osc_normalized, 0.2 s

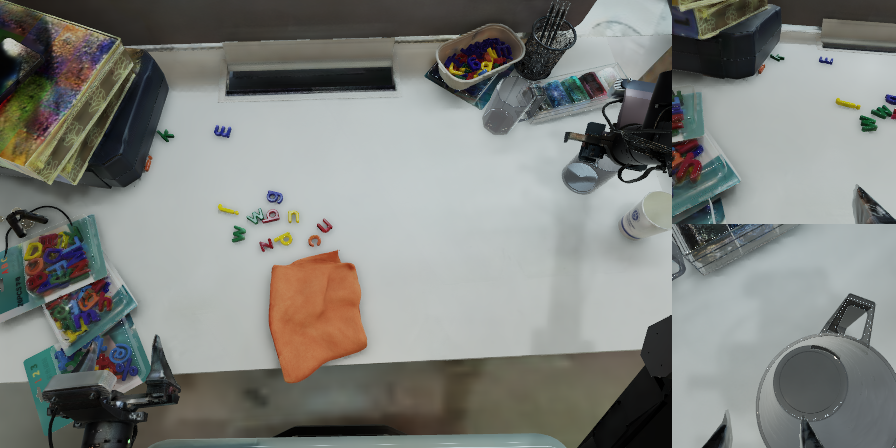R 523 -464 119, 49 -14 -86, -28 -96 0, 33. L 241 306 117, 98 3 -20, 3 -100 3, 88. Camera 158 11 755, 37 -3 -93, -6 -100 0

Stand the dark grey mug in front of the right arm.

[0.017, 0.003, -0.051, 0.003, 0.007, -0.001, 0.28, 0.000, 0.000, 0.000, 0.000, 0.000, 0.000, -1.00]
